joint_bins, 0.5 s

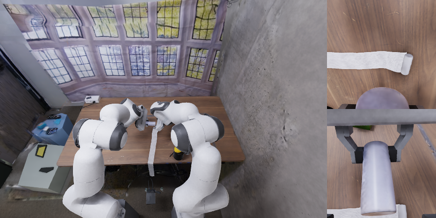R joints 3 19 13 -124 50 147 -62, 563 -55 174, 10 52 -85, 98 -18 0, 68. L joints -23 27 8 -113 -51 132 -15, 574 28 152, -6 -52 -85, 99 -12 0, 31. Camera -127 -64 1117, 66 -4 -75, -5 -100 1

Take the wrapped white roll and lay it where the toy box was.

123 65 106 76 61 126 203 228 139 172 126 161 87 165 104 87
